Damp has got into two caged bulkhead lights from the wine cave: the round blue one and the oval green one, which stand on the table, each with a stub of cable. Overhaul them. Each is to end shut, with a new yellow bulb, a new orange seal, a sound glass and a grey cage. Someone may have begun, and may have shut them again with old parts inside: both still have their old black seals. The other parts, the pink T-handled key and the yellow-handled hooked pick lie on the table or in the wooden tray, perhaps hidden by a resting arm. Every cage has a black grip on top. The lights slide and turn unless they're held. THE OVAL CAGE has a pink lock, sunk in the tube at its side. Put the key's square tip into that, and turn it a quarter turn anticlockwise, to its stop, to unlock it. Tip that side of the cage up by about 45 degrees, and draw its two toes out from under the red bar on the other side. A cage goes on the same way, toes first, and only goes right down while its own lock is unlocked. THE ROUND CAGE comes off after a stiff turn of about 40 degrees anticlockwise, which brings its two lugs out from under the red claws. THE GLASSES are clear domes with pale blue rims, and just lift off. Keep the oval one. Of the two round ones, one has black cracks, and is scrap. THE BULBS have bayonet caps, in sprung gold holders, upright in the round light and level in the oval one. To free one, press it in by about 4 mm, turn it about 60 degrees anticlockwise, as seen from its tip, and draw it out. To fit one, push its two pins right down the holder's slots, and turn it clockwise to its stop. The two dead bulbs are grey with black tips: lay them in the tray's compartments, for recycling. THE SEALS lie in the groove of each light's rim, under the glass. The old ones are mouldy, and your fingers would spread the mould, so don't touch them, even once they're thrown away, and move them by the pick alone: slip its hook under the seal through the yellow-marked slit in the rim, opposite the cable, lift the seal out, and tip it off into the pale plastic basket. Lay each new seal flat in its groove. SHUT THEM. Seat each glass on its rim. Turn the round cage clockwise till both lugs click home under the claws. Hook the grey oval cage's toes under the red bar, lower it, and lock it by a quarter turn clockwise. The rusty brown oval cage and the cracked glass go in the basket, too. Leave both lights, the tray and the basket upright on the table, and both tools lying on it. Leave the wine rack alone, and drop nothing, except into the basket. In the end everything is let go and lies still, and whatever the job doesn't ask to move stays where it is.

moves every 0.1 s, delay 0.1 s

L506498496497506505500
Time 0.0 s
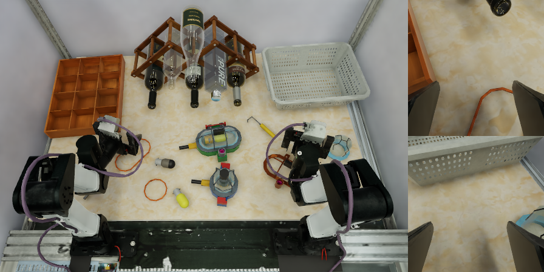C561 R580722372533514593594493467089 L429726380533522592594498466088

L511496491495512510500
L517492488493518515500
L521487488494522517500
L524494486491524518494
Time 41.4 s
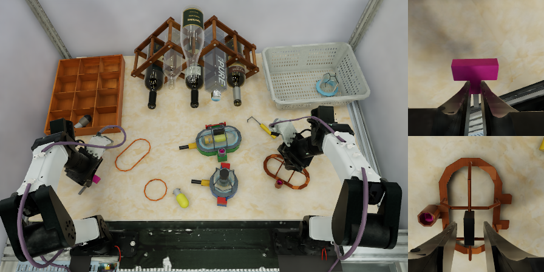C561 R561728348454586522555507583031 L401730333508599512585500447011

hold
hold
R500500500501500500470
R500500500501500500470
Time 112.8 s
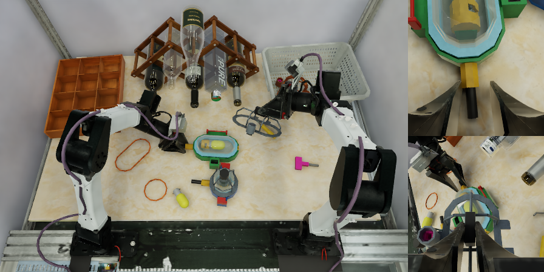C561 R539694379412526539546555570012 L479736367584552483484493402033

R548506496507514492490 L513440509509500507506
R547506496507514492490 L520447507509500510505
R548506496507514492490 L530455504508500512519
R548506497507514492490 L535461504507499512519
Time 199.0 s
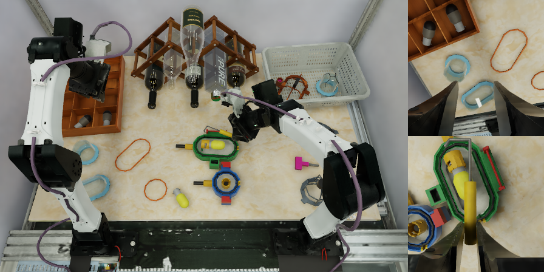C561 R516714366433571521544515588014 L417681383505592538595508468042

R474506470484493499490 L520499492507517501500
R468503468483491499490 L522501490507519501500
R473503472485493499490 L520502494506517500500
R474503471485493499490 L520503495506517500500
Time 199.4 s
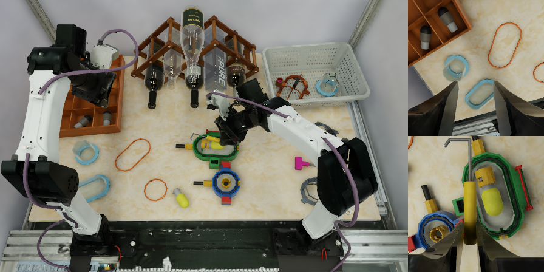C561 R505712360430571509535522591014 L422678377509590542589511457042

R475503470484493498490 L520505495506517500500
R469501468484491498490 L524509492506519501500
R475503472485492498490 L520507495506517500500
R476504470485492498490 L520505495507517500507
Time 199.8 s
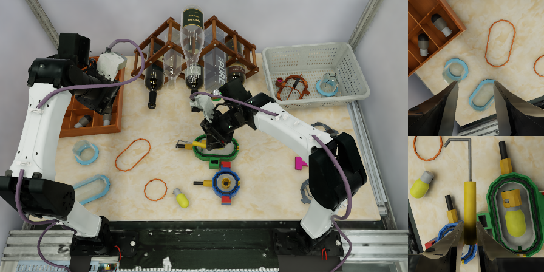C561 R495709355429570498525528593014 L426678371514588545583514446042

R476503470484493497490 L521506495507517500507
R470501469484491497490 L525509492507519501505
R476502472486492497490 L522509496505517501500
R476503470485492497490 L523507494507518501500
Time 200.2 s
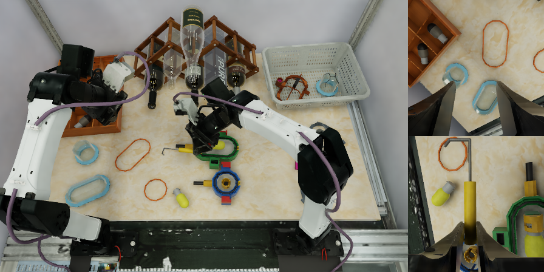C561 R484707349428568486515534593014 L431677366519585548574519436049

R478503470484492496490 L525508492508520501500
R478502473485493496490 L525511490506520501500
R486505477487495496490 L529510485508523501500
R499509482489498495490 L532511484510525501500
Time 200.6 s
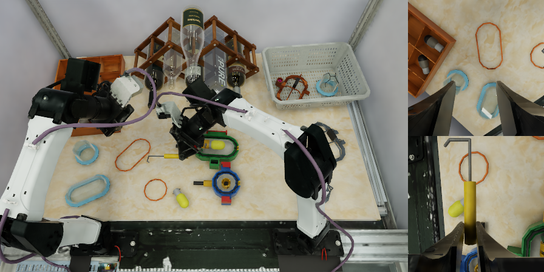C561 R474704344429566475505540591014 L436677360526583550563525427049

R507510488490500494490 L536519480510528502506
R507510492492501494490 L538521478511529502506
R507509493492501495490 L529517490509521501500
R507510494492501495490 L529521492509520501500
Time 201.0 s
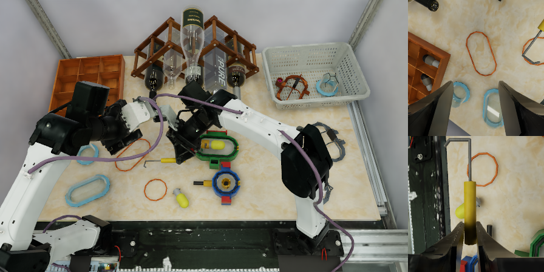C561 R473704341430566472504543590014 L444681350536579550544533416054

R506510495493501495490 L529525493509520501500
R504507495495501497490 L528527493507519502500
R502502498 L527528490508519502500
L526526494509517501500
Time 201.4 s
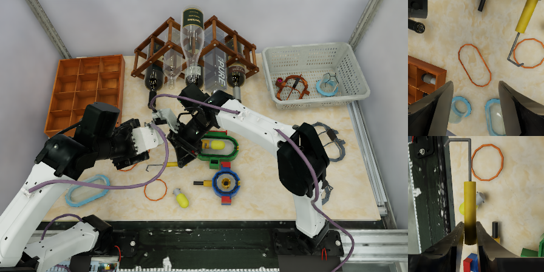C561 R475707340433567468506548588014 L450687343544576548528539412054

L525530493509517502500
L520524497507513502500
L518519501507510501500
L517516503506509501500
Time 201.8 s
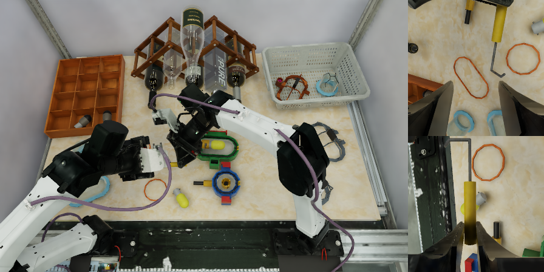C561 R475707339433567468506549587014 L455694338551573545514545412054

L516518501505508501500
L514516501505508502500
L513515502504507501500
L512514502504506501500
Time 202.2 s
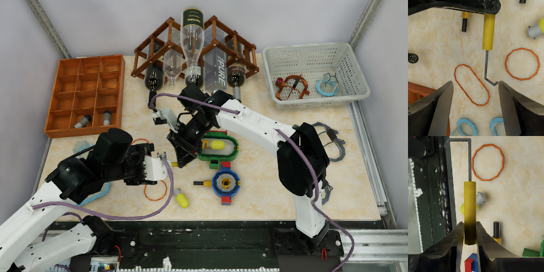C561 R475707340433567468507549587014 L458697336554572545508548413054

L511514502503506501500
L512515501503506502500
L511514502503505502500
L510513503502504502500
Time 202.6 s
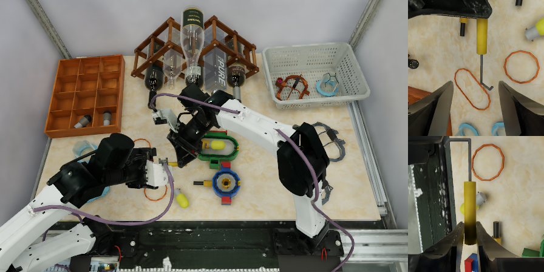C561 R475707340433567468507549587014 L459698335556570544505550414054

L507511505502503502500
L506509505
L506509505
L506509505
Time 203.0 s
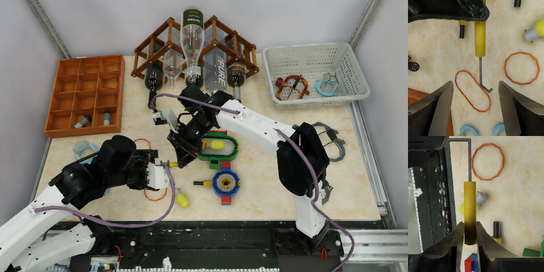C561 R475707339433567468507549587014 L460699334556570544503551414054

L506510504
L506508504
L504505503
L503502502
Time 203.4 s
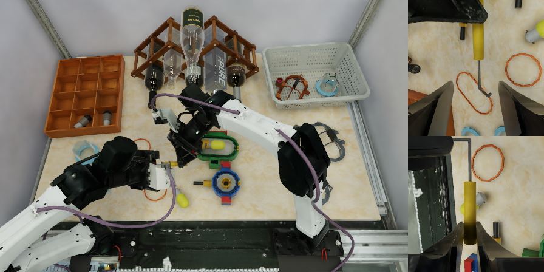C561 R475707340432566468506548587014 L461700335556570544502553415054

hold
hold
hold
hold
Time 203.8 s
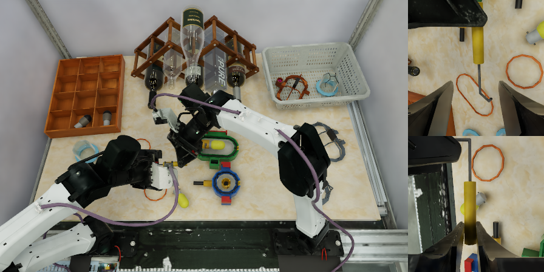C561 R475707340432566468506548587014 L461701336556570544501552415054

hold
L505503500499499499500
L512505501499498498500
L516508502499497498500
L517508504499496497500
L511506506499495498500
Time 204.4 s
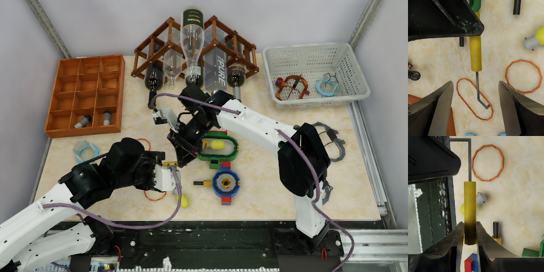C561 R475707340432566468506548587014 L464702335557570543500553415054

L508504507499495497500
L507503507500496497500
L508502506500497497500
L508505505499498498500
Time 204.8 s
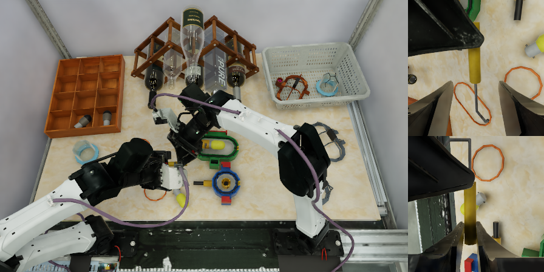C561 R475707340432566468506548587014 L467705337556570544502552415054

L507506505
L506506505
L505504504
L504502503
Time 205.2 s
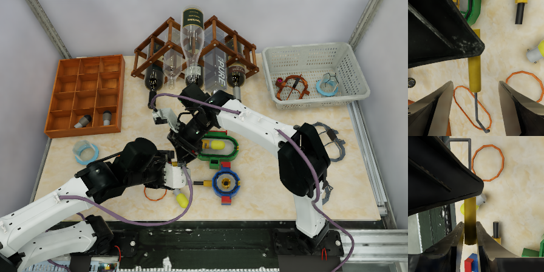C561 R475707340432566468506548587014 L469707338556570544502552415054

L503500502
L502500502
hold
hold
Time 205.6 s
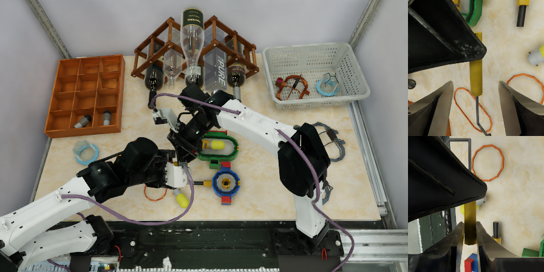C561 R475707340432566468506548587014 L470707338556570544502552415054

hold
hold
hold
hold
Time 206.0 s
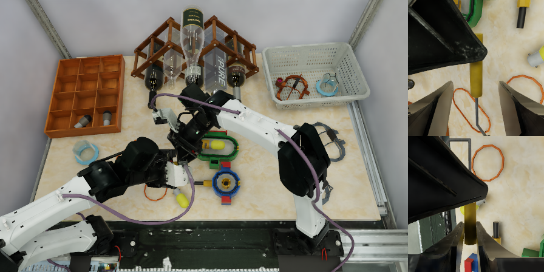C561 R475707340432566468506548587014 L470707338556570544504551414054

L500500499500500500460
L500500499500500500460
L500500499500500500460
L499500500500500500483
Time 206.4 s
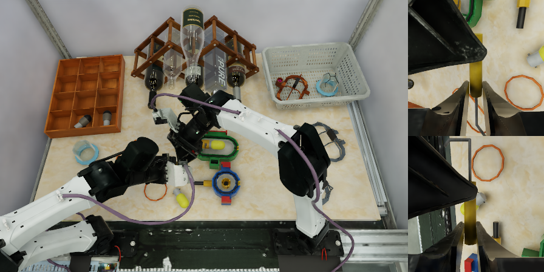C561 R475707340432566468506548587014 L470707338556570544504551414015

L499500501501500500486
L499500500501500500487
L500500500501500500487
hold
hold
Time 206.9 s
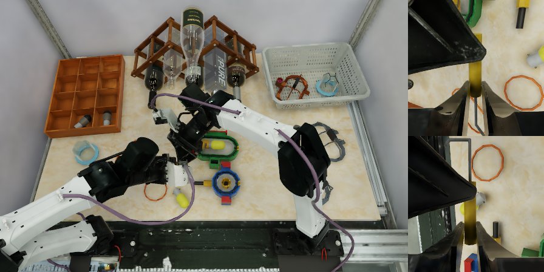C561 R475707340432567468507548587014 L470708338556570544504551414014

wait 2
R500500499500500500514
R500500499500500500514
R500500499500500500513
hold
L501498499
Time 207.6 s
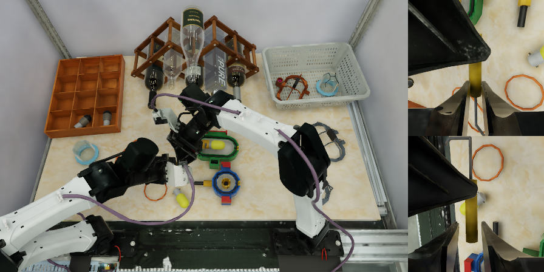C561 R475707340432567468507548587026 L469708339556570545504552415014

L501498499
L501498499
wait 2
R505494503
R510490505
R509489505
R512486506
R510484506
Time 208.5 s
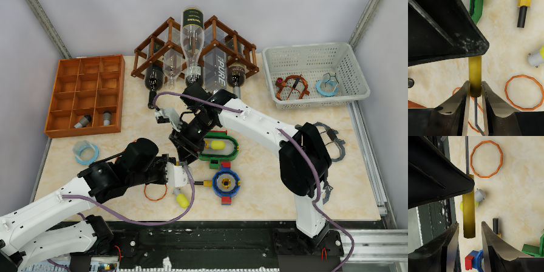C561 R477707340433567469509549587026 L470708338556569545504552415014

R509482505502498501500
R508481505502498502500
R508481504502497502500
R508483504502498502500
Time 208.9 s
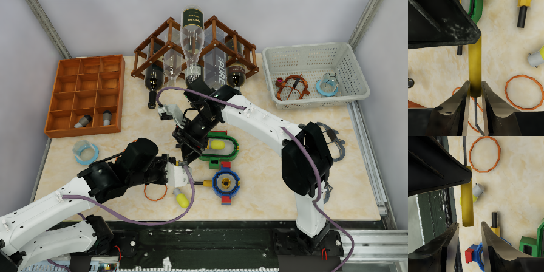C561 R479705342433568469509549587026 L470708338556569545504552415014

R508483504502498502500
R507485504501498502500
R504486503501498502500
R502487502502498503500
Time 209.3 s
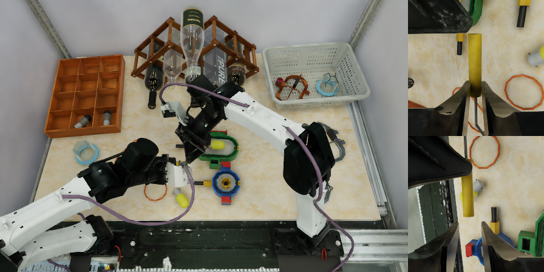C561 R482703342434568469509549587026 L469708338556570545504552415014

R501490501501498502500
R500491501501498502500
R500491501501498502500
R500491502502498503500
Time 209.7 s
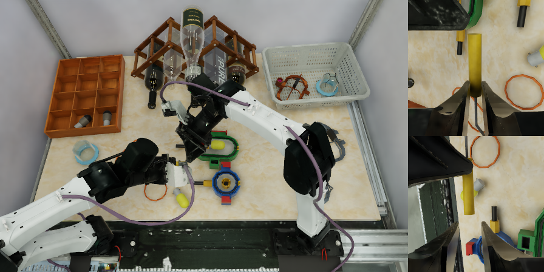C561 R482702342434568468509549587026 L469707338556570545504552415014

R500493502502498502500
R500496501
R500497501
hold
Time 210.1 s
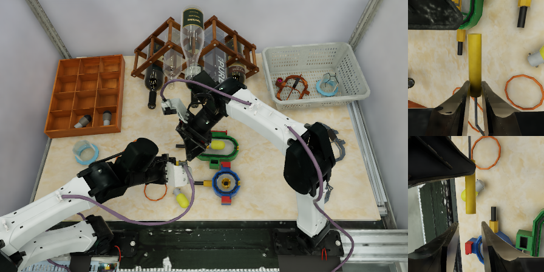C561 R482700343433567468507548588026 L470707338556570545504552415014

hold
R500502499
R500502500
R500502500
R500502500
R500502500
R500502500
R500502500
R500502500
R500502500
R500502500
R500502500
R500502500
R500502500
hold
R511493495502503504500 L507495503497501495490
R521484490504505508500 L515491506495502489490
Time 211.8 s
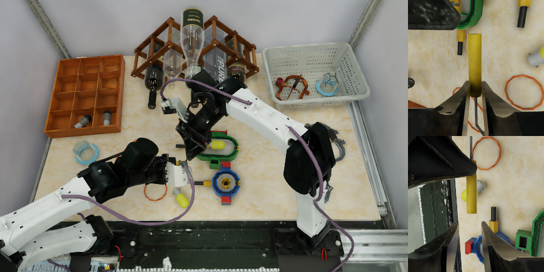C561 R482699343433567468506548588026 L470707338556569545504552415014

R527476487506507510500 L519488508493502486490
R527461490509508515500 L522487510493502484490
R524458491511508517500 L524486509493503483490
R526464489509508517500 L526484509493503481490
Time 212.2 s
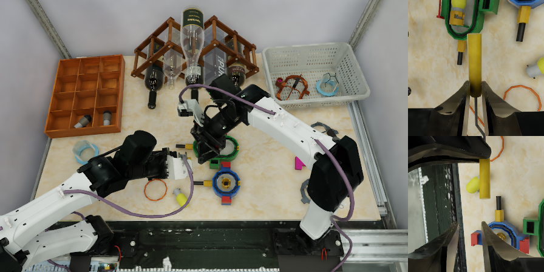C561 R491694338426563476508543590026 L474705340563566540509546411014

R518476492506506512500 L522487507495502484490
R518476493505506512500 L522486507495503484490
R519476492505506512500 L523485507495503484490
R526475489505507513500 L524483510494503482490
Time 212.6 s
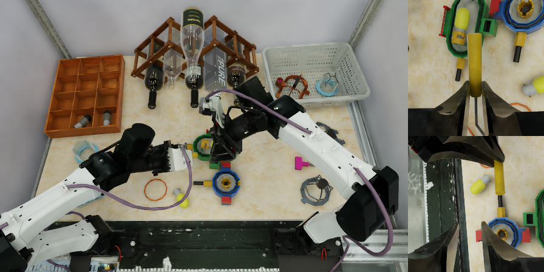C561 R499685335417555487509537593026 L479702342573559535513538409014

R521477491505506511500 L520485509495502485490
R521474491507507513507 L522482509495502483490
R523477492506508514507 L525480510494503481490
R524484494504509512506 L524480511494503481490
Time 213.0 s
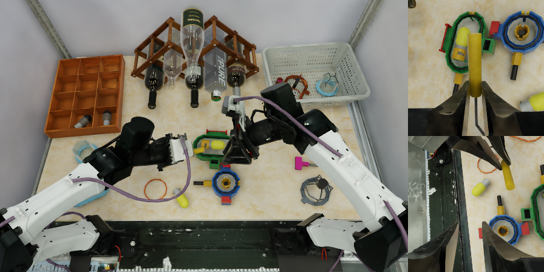C561 R508677331411545497513531594030 L484699344580551531517530406014

R527482497505513514507 L528478513493503478490
R526484500506515515506 L531474513492503476490
R529491504505518516508 L535470514492503472490
R529492507505520516505 L535469515491504471490
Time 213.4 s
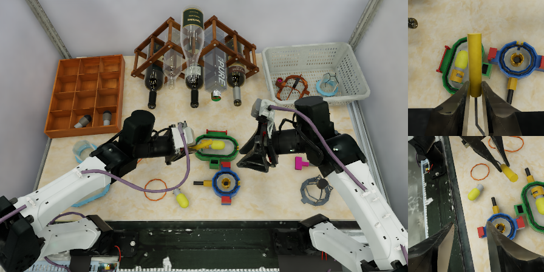C561 R518673329407533515524527593039 L492695347588539526521518404014

R525492512504521516509 L535466516491504470490
R522493515503521515506 L534466515491504470490
R516493523500522513510 L533466514491503470490
R512492529498524511507 L532465514491503469490
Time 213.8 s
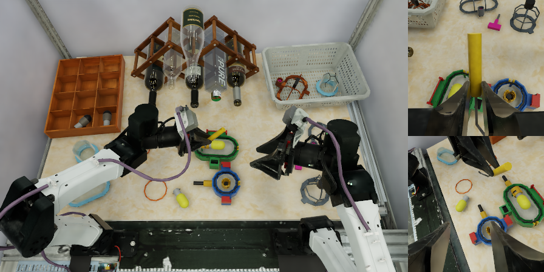C561 R528672330409518538542526587048 L502689351596519522522501402014

R500492539494523507509 L529465513492503471490
R494496546491524503505 L525466511494503473490
R489497546491522501500 L521467508496503476490
R495497541493520500500 L514469504499502482490
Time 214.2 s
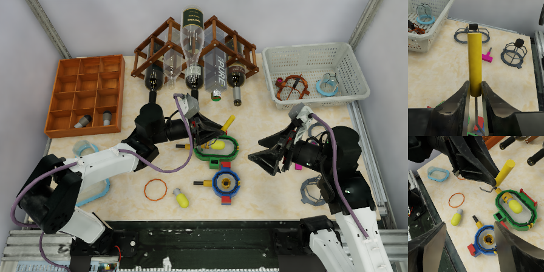C561 R526672335415515550552533579057 L511685356598499520520484403014

R500490539497520500500 L507476501501501488490
R500484534500517500500 L502483500502500492490
R498482531501515500500 L500489501502500495490
R496482527501512500500 L500494501502499497490
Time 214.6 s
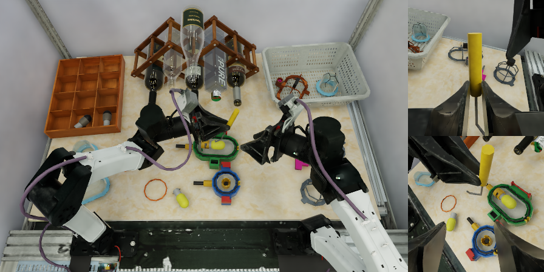C561 R524675343422524557562539568057 L514679356598488519516481403014

R497485525501511501500 L500497502
R498486524501511501500 L500499502
R498486522502510501500
R497484522502509501500 L500502501
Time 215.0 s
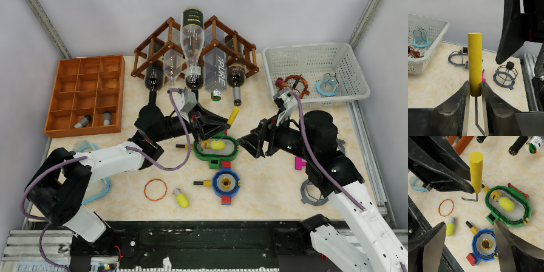C561 R522675347425527560566541563057 L514677356597485518516482403014

R497484521503509501500 L500503501
R498484518503508501500 L500503501
R499485515504507501500 L500502501
R500485514504506502500 L500503501
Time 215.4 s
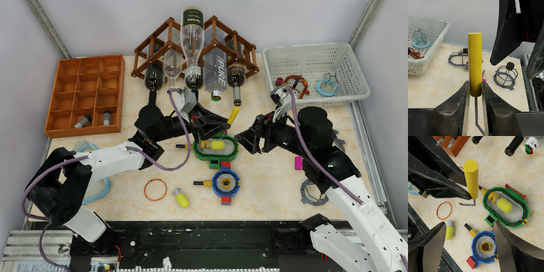C561 R521675349427529562568541560057 L514677356597485518515482403014

R501485513504505502500 L500502501
R500486512504505502500 L499502501
R500486512504505502500
R500487511504504502500
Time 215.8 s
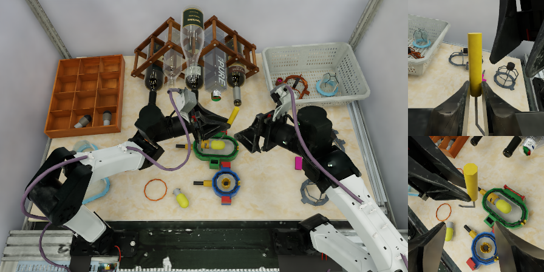C561 R522674350429529564569541559057 L514678357597485519516482403014

R500490508504503501500
R500494504
R500497501
hold
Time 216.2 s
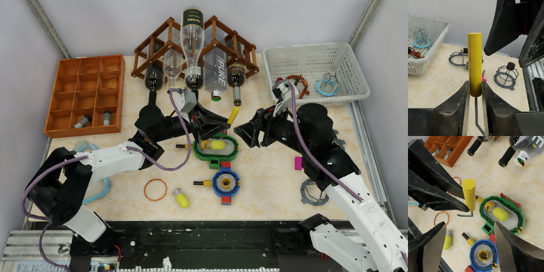C561 R522672353431526567571540558057 L514678357597485519516482403014

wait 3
R496499504
R492498510501500499500
R489498514502500499500
R489500515
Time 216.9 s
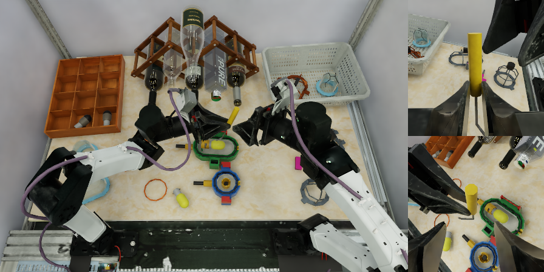C561 R520671354430526567571539559057 L514678357597485519516482403014

R493500511
R494499510
R495498509
R494499509
